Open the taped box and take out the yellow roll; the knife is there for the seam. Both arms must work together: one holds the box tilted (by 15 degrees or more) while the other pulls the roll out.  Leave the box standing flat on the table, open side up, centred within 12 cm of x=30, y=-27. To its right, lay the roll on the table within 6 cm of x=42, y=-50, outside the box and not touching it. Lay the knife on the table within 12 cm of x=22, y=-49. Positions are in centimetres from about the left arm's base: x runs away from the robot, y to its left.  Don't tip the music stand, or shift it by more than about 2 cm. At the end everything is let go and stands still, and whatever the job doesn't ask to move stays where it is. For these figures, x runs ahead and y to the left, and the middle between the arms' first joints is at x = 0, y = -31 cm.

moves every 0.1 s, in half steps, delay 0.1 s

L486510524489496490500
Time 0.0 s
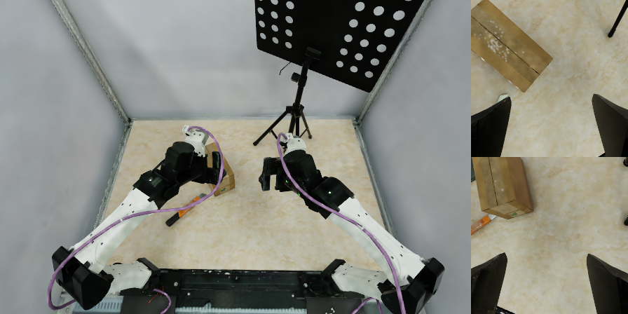C557 R524683347468561572595523523089 L476682356544557569590473465088

L471522548477494483500
L473520547477494483500
L475516552474494476500
L486498553475498468500
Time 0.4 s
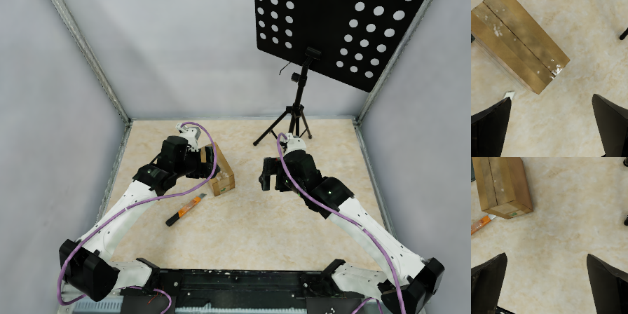C557 R524683347468561572595523523089 L470689362541563565591467474088

L494480546483500470500
L482488556479496470500
L484496552473498467500
L493488543481500471500
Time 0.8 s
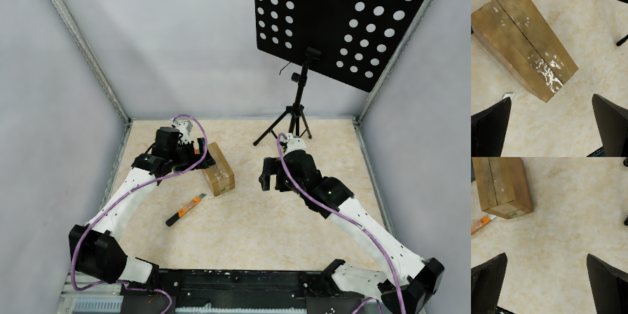C557 R524683347468561572595523523089 L466692370546567559588455483088

L480496552477496469494
L481498551473498467494
L489486546481500471495
L480494552476496471500
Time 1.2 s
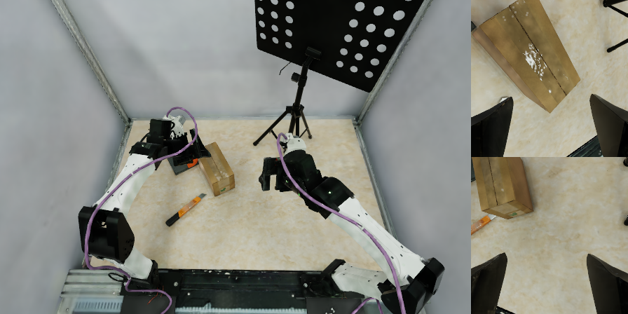C557 R524683347468561572595523523089 L461696379551568552582443493083

L480500548471496468500
L487490542478498472500
L475498548474496470500
L474502545469494468500
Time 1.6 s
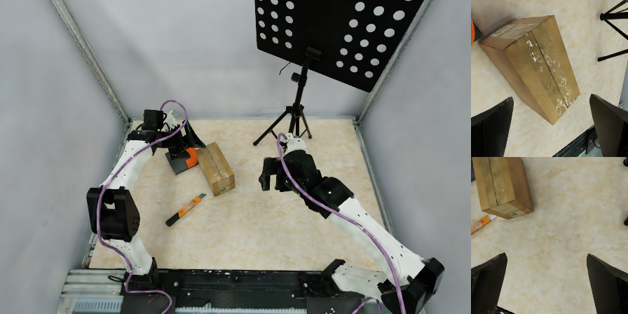C557 R524683347468561572595523523089 L456699388556569546576435505083

L483490541476496471500
L479500545472496469494
L478506543469496468494
L486494535476498471500
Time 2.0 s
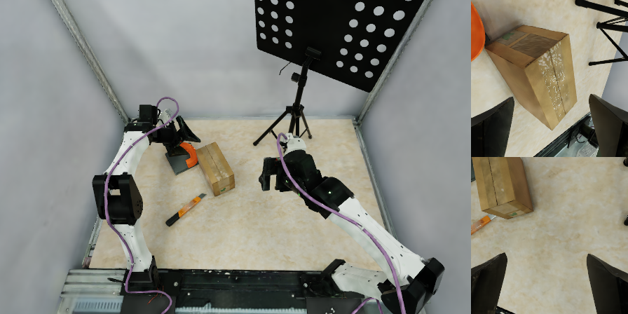C557 R524683347468561572595523523089 L451703396562568540568428517079

L491516533476498475500
L501530525475500477500
L509514524484502482500
L518532522487504485500
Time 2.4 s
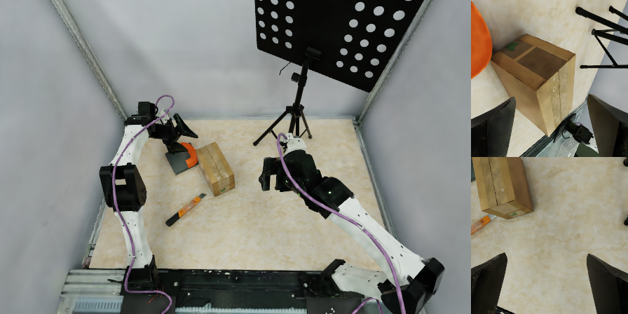C557 R524683347468561572595523523089 L449709403566567534561426527078

L524542516488506488500
L526532519494508488500
L533536515496508489500
L540530510496510489500
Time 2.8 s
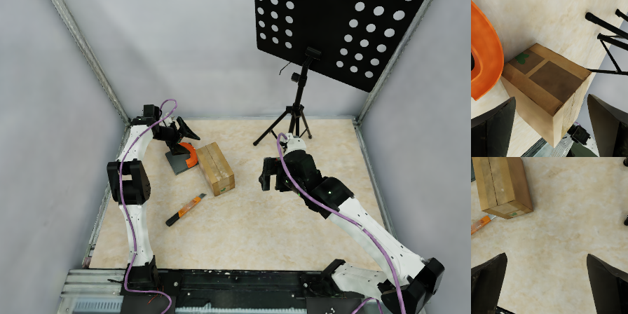C557 R524683347468561572595523523089 L449718406568567529560426532078

L542522509500510491500
L535508510502508490500
L529504509502506490500
L524498511504504491500
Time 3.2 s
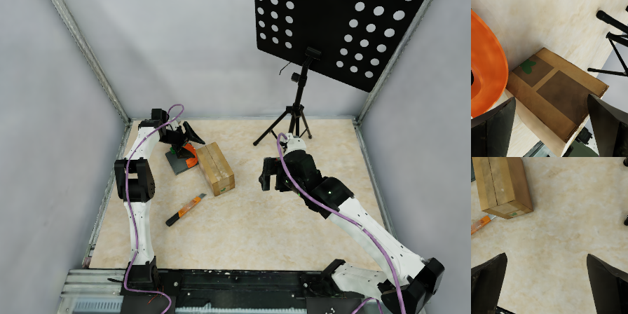C557 R524683347468561572595523523089 L454725406569568524560427532078

L524500511504504491500
L524504509502506492500
L525506508502506492500
L523506507502506492500
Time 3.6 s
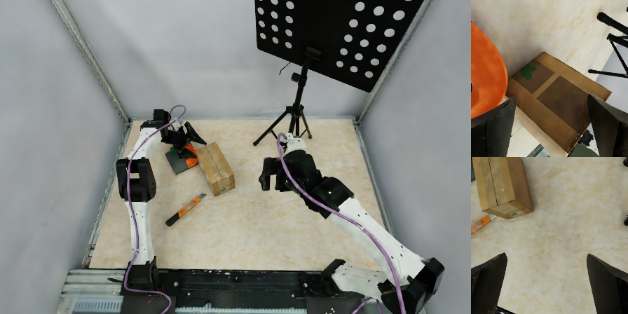C557 R524683347468561572595523523089 L455727407569568524560427532078

L524500505502504492500
L522496506502504492500
L519494507502504492500
L515494505502504492500
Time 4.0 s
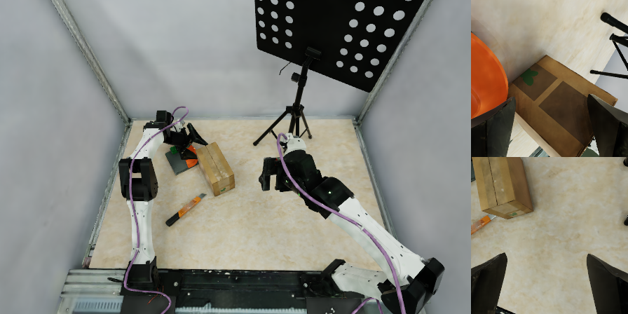C557 R524683347468561572595523523089 L457729407570568523561427532078

L513490506502504492500
L513484506503504493500
L513480506504504491500
L513482506503502493500
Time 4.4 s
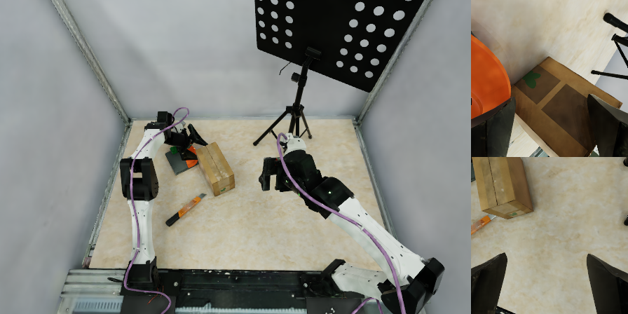C557 R524683347468561572595523523089 L457731407570568523561427532078

L512484503503502493500
L510490502503502495500
L505492503
L504496502
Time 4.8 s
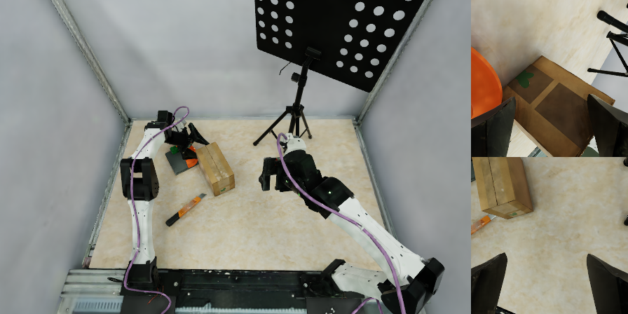C557 R524683347468561572595523523089 L458729408572566522559425531078

hold
hold
hold
hold
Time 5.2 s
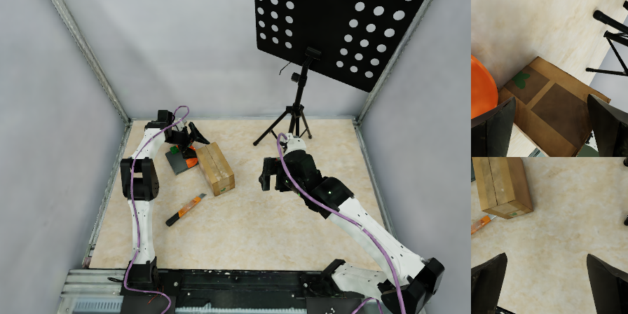C557 R524683347468561572595523523089 L459728408573565523558424530078

L499502497
L499504497
L506500492
L514496484497500501500
L517496477
L520488472497502501500
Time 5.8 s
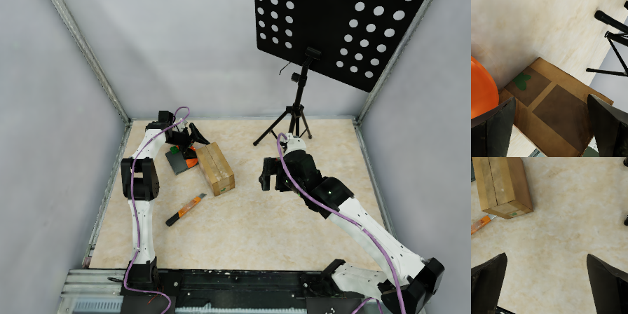C557 R524683347468561572595523523089 L460730407573565522558425531078

L518474471
L516462470504502500500
L523462456
L527464447
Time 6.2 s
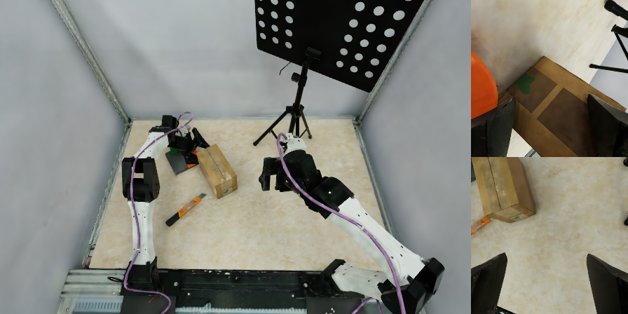C557 R524683347468561572595523523089 L462732403573565519558425532077

L535468430504498500500
L541468427506496501500
L530468450508494502500
L529470456511492501500
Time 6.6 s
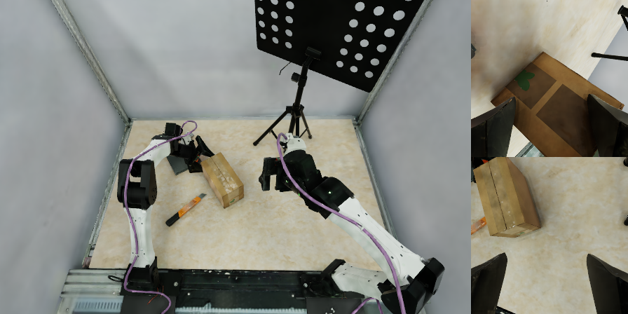C557 R524683347468561572595523523089 L468731390574565517558426534077

L529474456513490502500
L527480448509490504500
L535478439507492503500
L539478441509492504500
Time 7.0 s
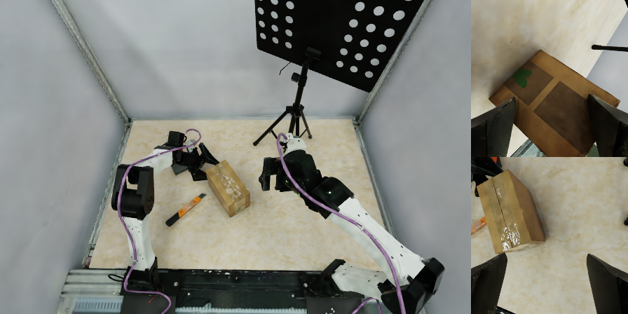C557 R524683347468561572595523523089 L473730381574565519556425535077

L535482441507490503500
L535484439507488503500
L537484440508488502500
L533486449508488502500
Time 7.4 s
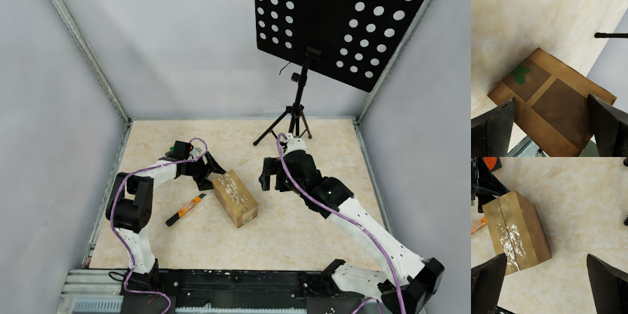C557 R524683347468561572595523523089 L479729369573565520556425536077

L536486446508488502500
L535488450510486502500
L528490460507488503500
L524488467507488503500
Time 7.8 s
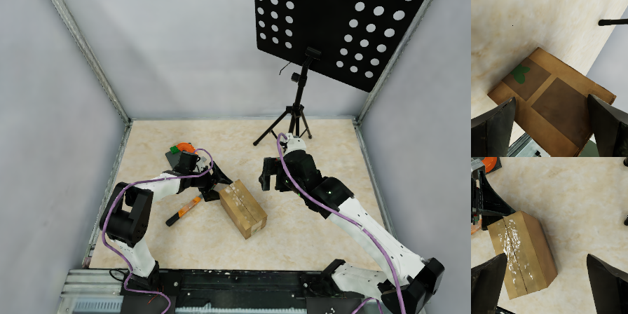C557 R524683347468561572595523523089 L486729358573565522555425537077

L519488478508488502500
L516492476507488503500
L510492483505490503500
L508492488505490503500
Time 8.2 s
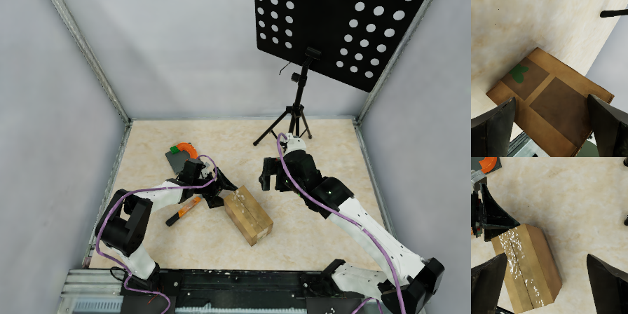C557 R524683347468561572595523523089 L490728352572565524555425538077

L506494492508490502500
L505494489507492503500
L506494487505492503500
L503492493505494503500
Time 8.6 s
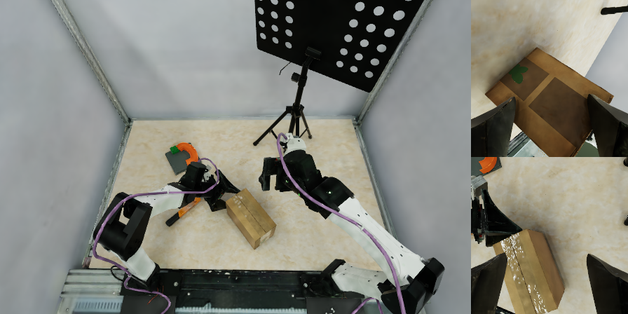C557 R524683347468561572595523523089 L492728350572565526554425538077

L502494492506494501500
L502494490506494501500
L502494490506494501500
L500494496505494503500
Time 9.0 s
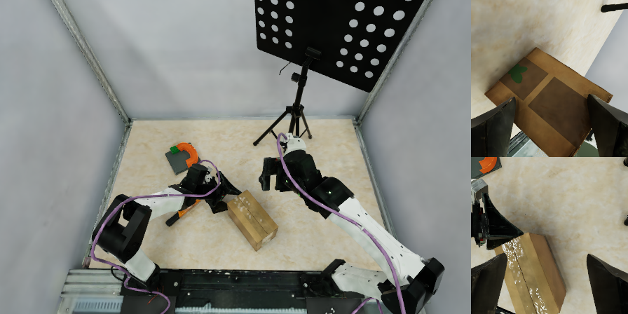C557 R524683347468561572595523523089 L493728348572565526554425539077

L497494501505494503500
L496496505505494503500
L496494505505496503500
L494494504507496503500
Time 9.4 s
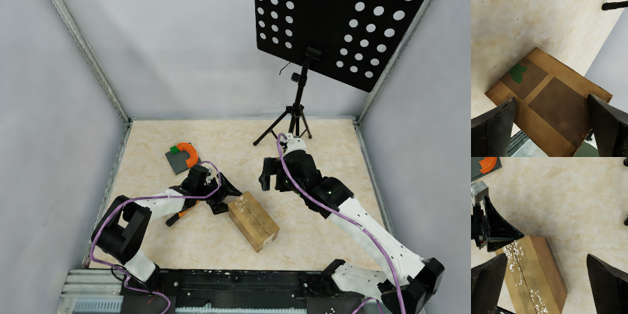C557 R524683347468561572595523523089 L493728347571565526554425539077

L496494505505496503500
L496498505505496503500
L496500505
L496504503
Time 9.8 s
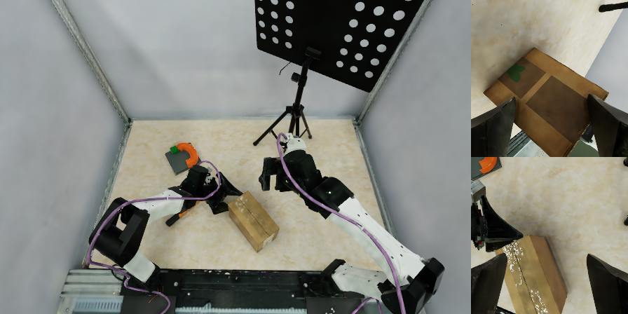C557 R524683347468561572595523523089 L493727347570565529554425538077

hold
hold
hold
L478494500508510506500
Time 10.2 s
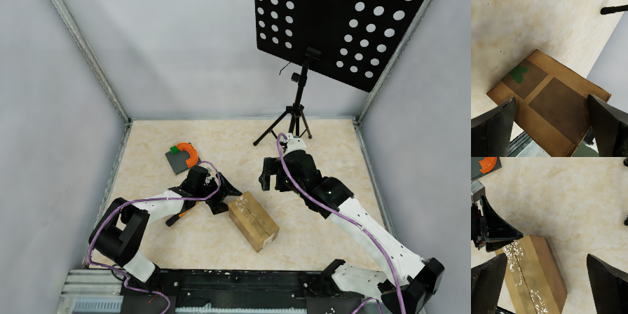C557 R524683347468561572595523523089 L493727347570565530554425538077

L454490498515520516500
L434488495522530524494
L421486494526536530494
L422482492528542531493
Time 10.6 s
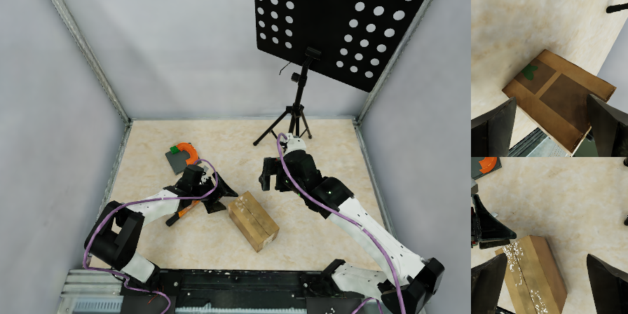C557 R524683347468561572595523523089 L487727348567568530561427530074

L424482488528546531500
L423484486525546532495
L421486485525546532500
L422484483525546532495
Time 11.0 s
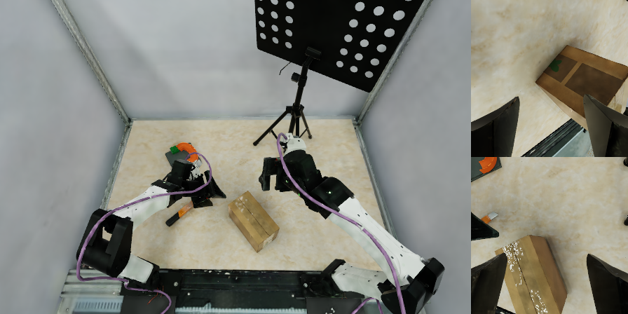C557 R524683347468561572595523523089 L475724348561573530575434509068

L419482484525546532500
L418480486525546532495
L417482487524546533500
L417482489526544534495
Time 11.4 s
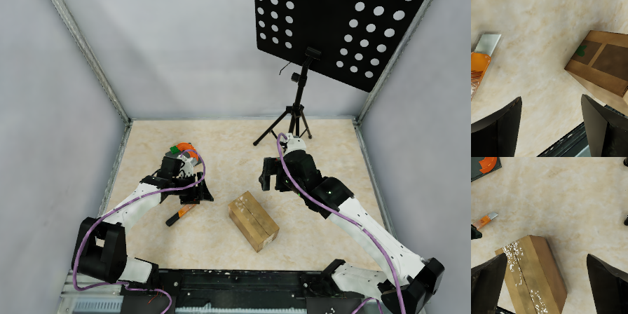C557 R524683347468561572595523523089 L464722347555578529583446487063

L415484488526544534500
L419490488526544534495
L425494491526544534500
L439508493526544534500
